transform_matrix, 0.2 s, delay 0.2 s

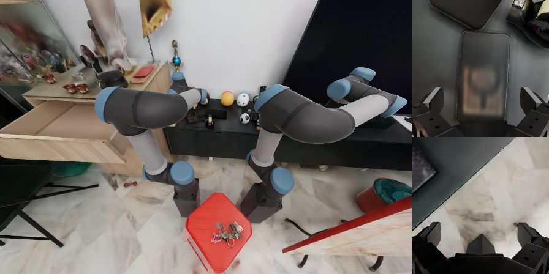R 333 -531 755, 2 -1 -100, -66 -75 -1, 85. L 498 270 655, 11 -24 -96, -92 -40 -1, 85. Camera -328 115 1277, 68 4 -73, 8 -100 1
right matrix: 0.751 -0.660 0.022 0.333 -0.659 -0.752 -0.011 -0.531 0.024 -0.006 -1.000 0.755; gripper: 0.085
left matrix: 0.385 -0.916 0.114 0.498 -0.883 -0.401 -0.243 0.270 0.268 -0.007 -0.963 0.655; gripper: 0.085

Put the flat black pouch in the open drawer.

right matrix: 0.752 -0.659 0.022 0.333 -0.659 -0.752 -0.012 -0.531 0.024 -0.005 -1.000 0.755
left matrix: 0.374 -0.923 0.091 0.504 -0.894 -0.385 -0.229 0.256 0.247 0.004 -0.969 0.634
